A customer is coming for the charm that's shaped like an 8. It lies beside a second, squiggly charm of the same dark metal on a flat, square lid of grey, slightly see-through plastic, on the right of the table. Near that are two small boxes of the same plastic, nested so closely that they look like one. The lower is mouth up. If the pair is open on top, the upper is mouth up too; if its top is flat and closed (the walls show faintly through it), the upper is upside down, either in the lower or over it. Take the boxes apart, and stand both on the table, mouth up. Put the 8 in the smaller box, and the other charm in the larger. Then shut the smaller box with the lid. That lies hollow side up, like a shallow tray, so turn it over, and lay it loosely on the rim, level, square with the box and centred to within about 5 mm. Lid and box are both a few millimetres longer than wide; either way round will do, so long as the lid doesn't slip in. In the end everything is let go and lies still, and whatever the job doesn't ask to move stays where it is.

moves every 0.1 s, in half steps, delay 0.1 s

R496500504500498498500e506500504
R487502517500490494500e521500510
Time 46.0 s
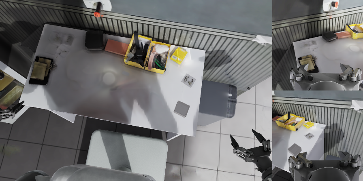C574 R594729276481556581598501522090e570693135 L378727314542559569585501448089e357697174

R473506536501478490500e544498525
R456510554503466484500e565496541
R441514563502456480500e581494556
R423518570502446476500e594490573
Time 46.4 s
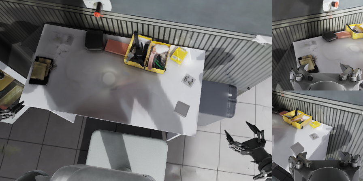C574 R587731282473557577592491539090e578692140 L378727314542559569585501448089e357697174

R409526571502438472500e601486590
R397532566501432468500e605480608
R390540559499424464500e602474624
R389546547499420462500e595470641
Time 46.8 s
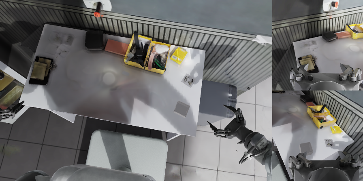C574 R570738294455565561561473574090e597689159 L378727314542559569585501448089e357697174

R392552535499416458500e582464652
R403558520499414456500e567456659
R417560513498414454500e551452663
R436564503496416454500e533450664
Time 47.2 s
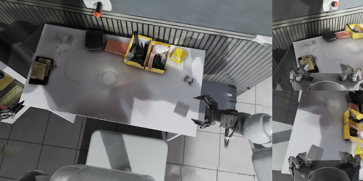C574 R552751298451583528490463593090e613681191 L378727314542559569585501448089e357697174

R452562500494418454500e517450659
R474552502496424454500e500448650
R491538511498430454500e489448637
R499530514499438458500e479454622
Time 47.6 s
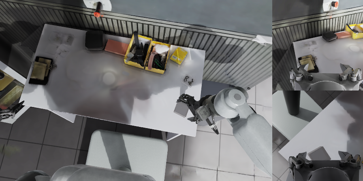C574 R549762298473596503433479571090e615671220 L378727314542559569585501448089e357697174

R503524514497446462500e474458604
R507516513498456470500e475466584
R505510514500468478500e479476560
R507504509501482486500e487486535
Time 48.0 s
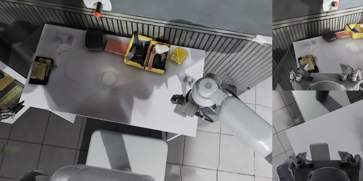C574 R551766301493600497413495548090e611665236 L378727314542559569585501448089e357697174

R502502504500492494500e493494517
hold
hold
hold
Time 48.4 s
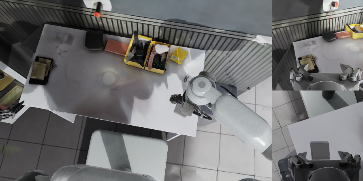C574 R552766302498600497410499543090e610663239 L378727314542559569585501448089e357697174

hold
R504512502500500500494
R506524502500500500494
R506530500498498500488
R506530500498498500488e495490510
R502526500500500500489e495486510
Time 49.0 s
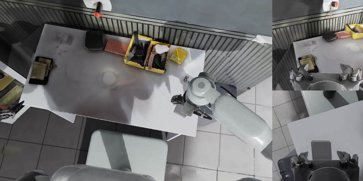C574 R553770302498600497409499542080e609664240 L378727314542559569585501448089e357697174

R504518502500500498494
R500514502
R500516502
R500510498500500502494
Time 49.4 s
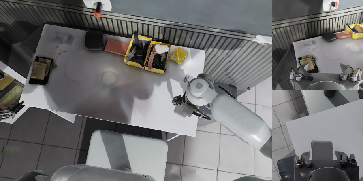C574 R554774303498600497409500542072e609663242 L378727314542559569585501448089e357697174

R500504498500500502494
R500502500500500500488
R498500500500500500488
R498500498500500500488
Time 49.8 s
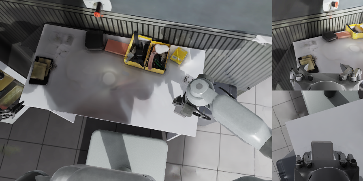C574 R554775303498600497409500542063e609663242 L378727314542559569585501448089e357697174

R498500500500502500488
R500500500500500500494
R500500498500500500494
R500492498500500500494
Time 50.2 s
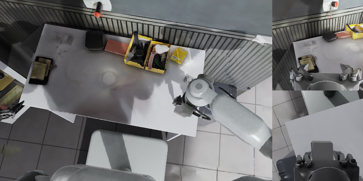C574 R554775303498600497409500542061e609663242 L378727314542559569585501448089e357697174

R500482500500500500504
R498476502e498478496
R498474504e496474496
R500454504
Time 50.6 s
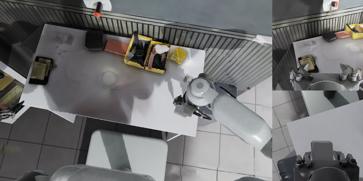C574 R554772302498600497409500542061e609661241 L378727314542559569585501448089e357697174

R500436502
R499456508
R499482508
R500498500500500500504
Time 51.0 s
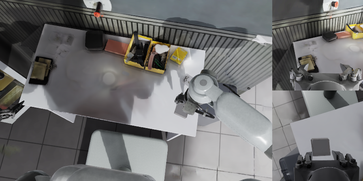C574 R554764303498600497409500542055e608658239 L378727314542559569585501448089e357697174

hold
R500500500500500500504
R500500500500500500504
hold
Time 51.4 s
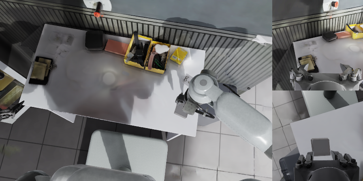C574 R554764303498600497409500542049e608658239 L378727314542559569585501448089e357697174

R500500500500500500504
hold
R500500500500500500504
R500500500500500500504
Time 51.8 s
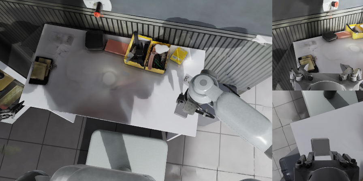C574 R554764303498600497409500542042e608658239 L378727314542559569585501448089e357697174

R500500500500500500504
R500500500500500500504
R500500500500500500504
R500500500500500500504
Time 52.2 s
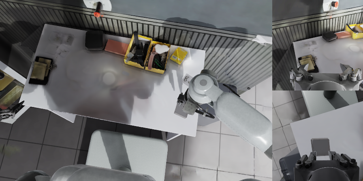C574 R554764303498600497409500542034e608658239 L378727314542559569585501448089e357697174

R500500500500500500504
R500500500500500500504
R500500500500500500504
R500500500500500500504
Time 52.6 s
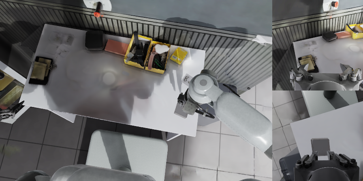C574 R554764303498600497409500542027e608658239 L378727314542559569585501448089e357697174

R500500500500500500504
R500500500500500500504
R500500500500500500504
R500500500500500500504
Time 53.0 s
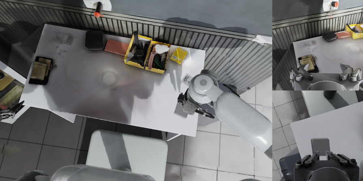C574 R554764303498600497409500542019e608658239 L378727314542559569585501448089e357697174

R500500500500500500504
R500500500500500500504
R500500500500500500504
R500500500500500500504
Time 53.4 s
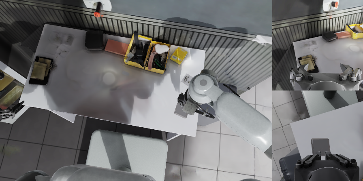C574 R554764303498600497409500542011e608658239 L378727314542559569585501448089e357697174

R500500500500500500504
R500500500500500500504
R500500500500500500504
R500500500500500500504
